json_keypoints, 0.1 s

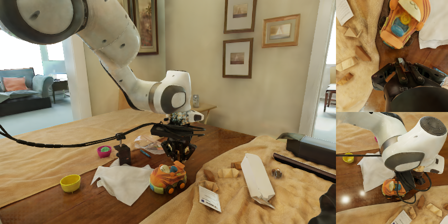R 695 60 16, 1 0 -100, -43 90 -1, 18. Camera 203 -447 417, 63 73 -27, 75 -66 -1
{"arm": {"points": [693.9, 60.4, 135.6, 703.0, 42.9, 15.8, 686.5, 77.4, 15.6]}}

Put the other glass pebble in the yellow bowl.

{"arm": {"points": [691.7, 60.5, 173.3, 695.3, 51.4, 53.3, 686.7, 69.4, 53.3]}}
